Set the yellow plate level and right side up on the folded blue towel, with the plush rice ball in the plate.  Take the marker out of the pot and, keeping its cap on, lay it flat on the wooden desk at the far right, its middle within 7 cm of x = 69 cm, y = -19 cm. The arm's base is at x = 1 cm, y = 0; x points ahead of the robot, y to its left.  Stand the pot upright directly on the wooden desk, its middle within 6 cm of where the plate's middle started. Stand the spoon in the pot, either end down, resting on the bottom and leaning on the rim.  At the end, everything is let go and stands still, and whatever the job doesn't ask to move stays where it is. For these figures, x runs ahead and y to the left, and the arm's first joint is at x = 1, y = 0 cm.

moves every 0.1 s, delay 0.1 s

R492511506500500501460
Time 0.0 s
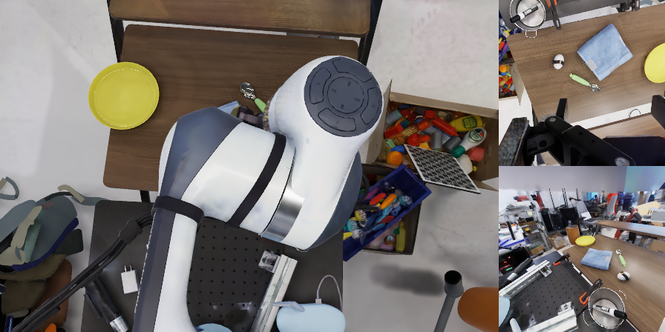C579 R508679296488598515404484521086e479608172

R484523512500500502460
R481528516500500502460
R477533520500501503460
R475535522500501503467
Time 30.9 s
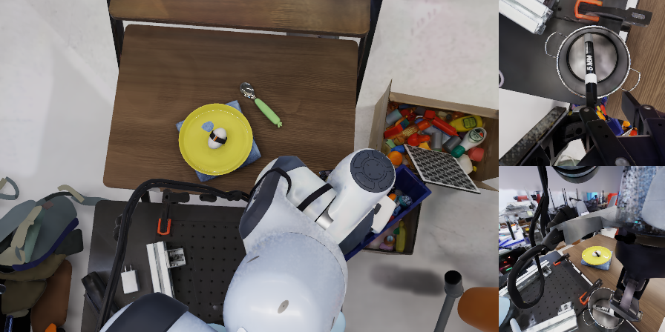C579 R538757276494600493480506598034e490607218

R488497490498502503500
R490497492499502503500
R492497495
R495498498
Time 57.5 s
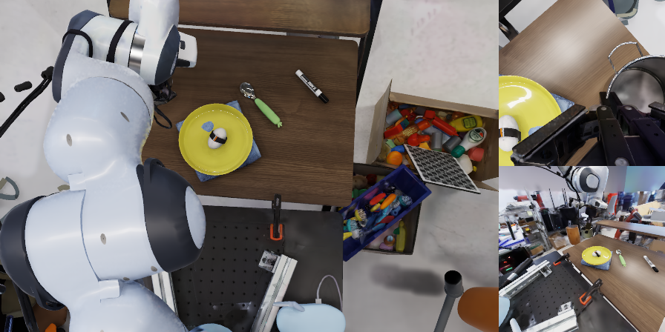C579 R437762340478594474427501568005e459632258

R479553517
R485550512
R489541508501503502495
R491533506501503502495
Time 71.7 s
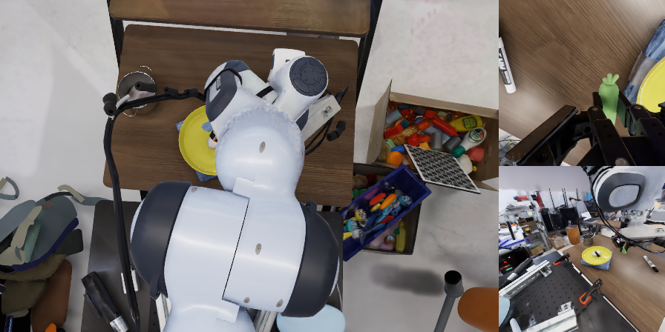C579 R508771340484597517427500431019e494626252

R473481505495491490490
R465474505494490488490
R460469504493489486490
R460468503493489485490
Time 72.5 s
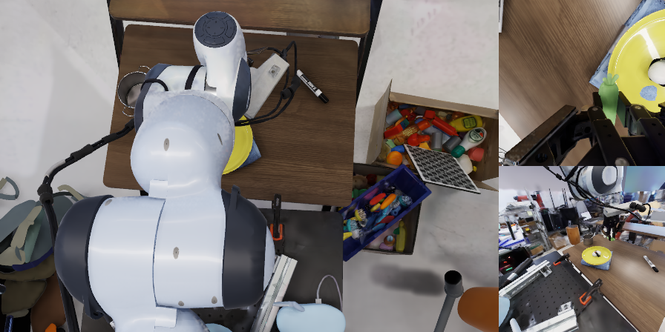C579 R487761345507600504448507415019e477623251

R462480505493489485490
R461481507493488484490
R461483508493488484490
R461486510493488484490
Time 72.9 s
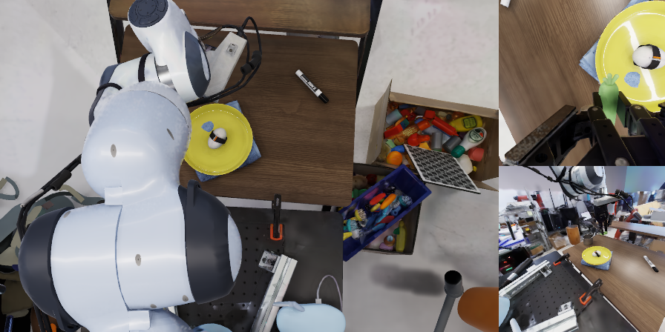C579 R472754346525597498464507407019e467623250

R460488511493488484490
R460489513493488484490
R460490514493488484490
R459490514493488484490
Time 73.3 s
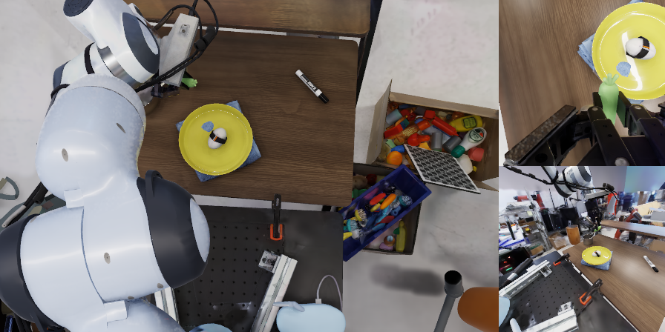C579 R460750347539592496477505403019e460626252

R459491514493489485490
R459492514493489486490
R467505512495492490490
R475517510496494493490
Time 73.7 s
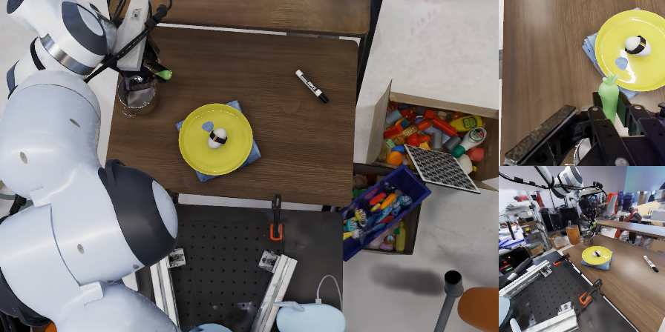C579 R446746350554584496490502401019e451633255

R485529508497497497490
R491536506
R492538505
R490540504
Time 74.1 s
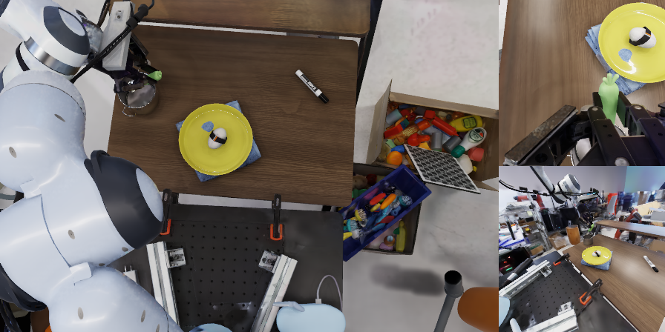C579 R443755351557582495493499400019e446640258

R488537505
R487534505
R489527505
R490521504
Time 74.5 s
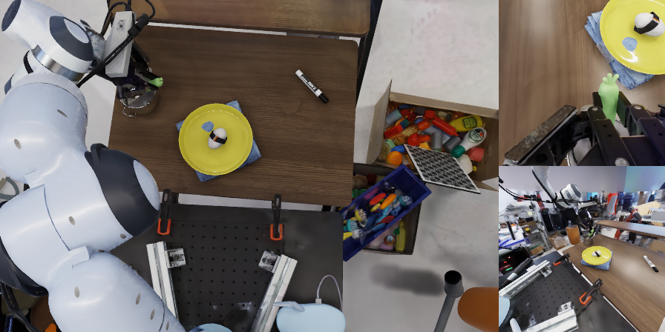C579 R441764351558581495493498400019e444645261

R491516504
R491513503
R492510503
R493507502
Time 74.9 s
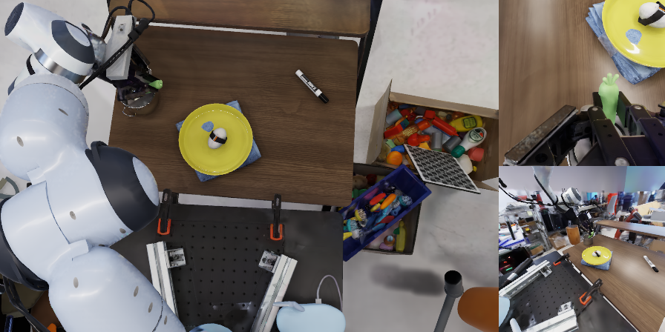C579 R441768352558581495493498400019e443648263

R494506502
R494505502
R494504502501501502523
R494504501501501502523
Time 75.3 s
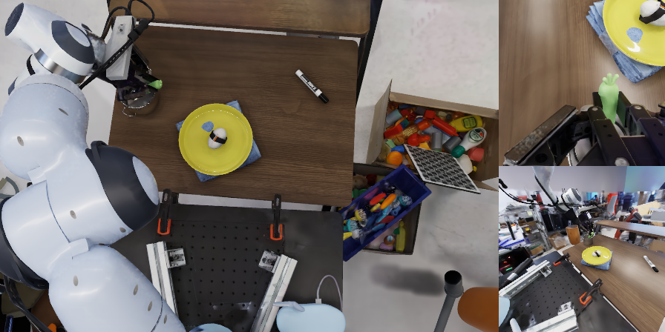C579 R440768352558581495493499400019e443649263

R495504501501500502523
R497503500501500501513
R495496500
R492489500
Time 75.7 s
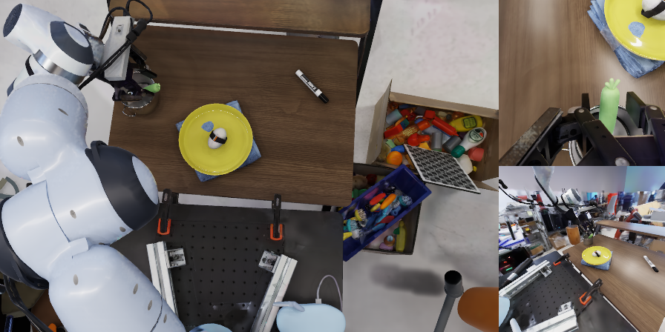C579 R439769352557582496493500400041e443649263

R484476501500500500540
R478464500499501500540
R474455498499501499540
R472449497498501499532
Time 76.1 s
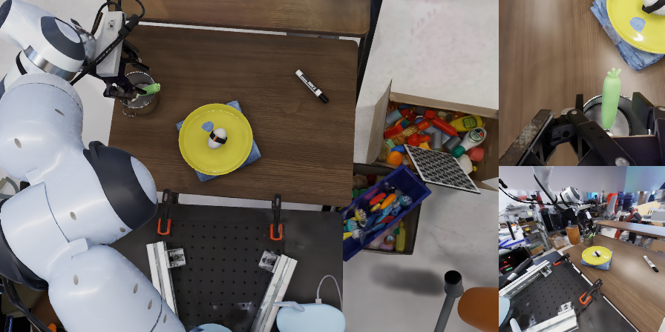C579 R433763355556582497493501400063e442648262

R478458494498501500523
R485468493497501500513
R493481492497500500500
R499490492497500500500
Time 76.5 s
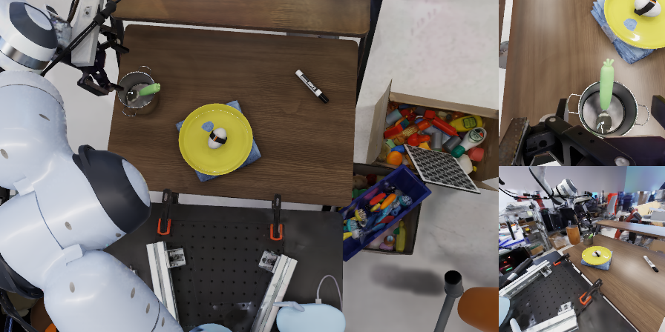C579 R427753355557582498493503400086e441647261

R501493491496500500500
R501494491496500500500
R501494491496500500500
R501494491496500500500
R501494493497500500500
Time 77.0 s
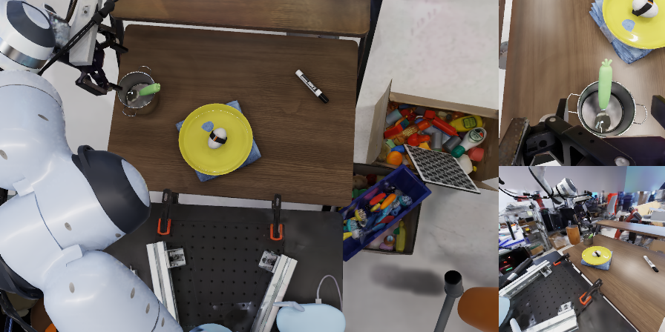C579 R427753354557582497492501400086e441647261

R500494495
R500495497
R501497498
hold
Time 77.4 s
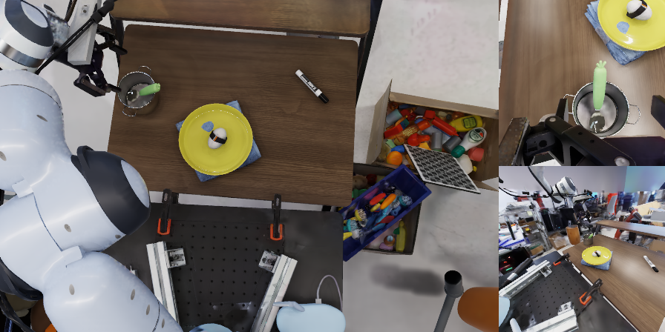C579 R426751353556582495492499400086e441646260

R502501499
R502501499
R502501499
hold
hold
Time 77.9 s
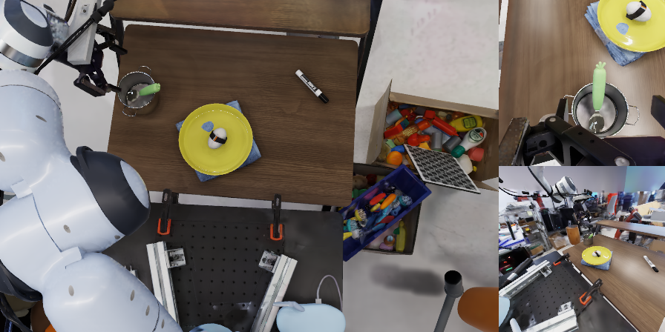C579 R427751353557582495492499400086e441646260

hold
hold
hold
hold
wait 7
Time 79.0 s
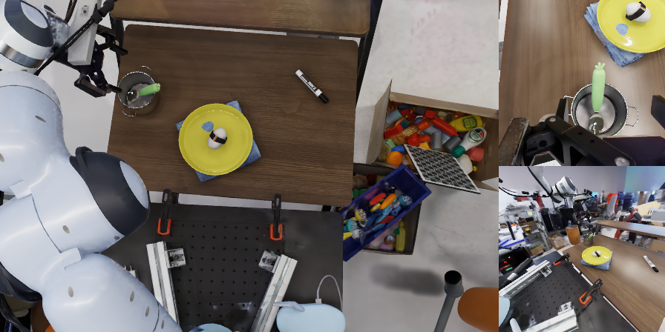C579 R427751353557582495492499400086e441646260

hold
hold
hold
hold
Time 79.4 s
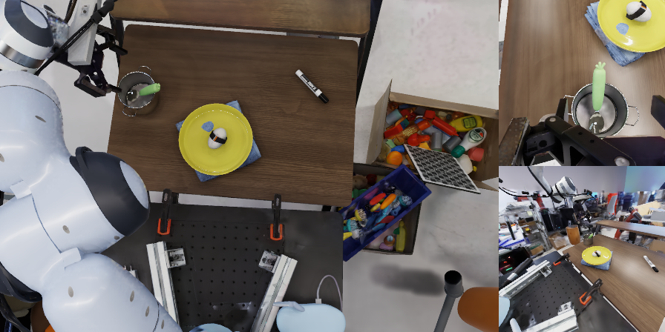C579 R427751353557582495493499400086e441646260

done
